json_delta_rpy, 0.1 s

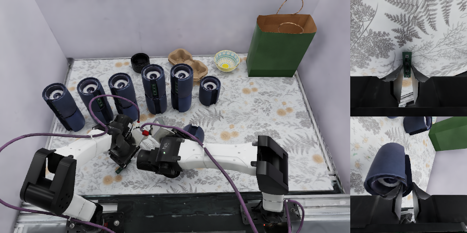R 213 -51 184, 82 -27 -50, 28 -58 77, 18. L 216 212 19, 13 -12 -98, -68 -73 0, 16. Camera -178 11 952, 54 -1 -84, -6 -100 -3

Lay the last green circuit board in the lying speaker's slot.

{"right": {"grip": 0.00}, "left": {"position": {"x": -0.5, "y": 1.1, "z": 9.6}, "rotation": {"roll": -0.2, "pitch": -0.1, "yaw": 1.5}, "grip": 0.00}}
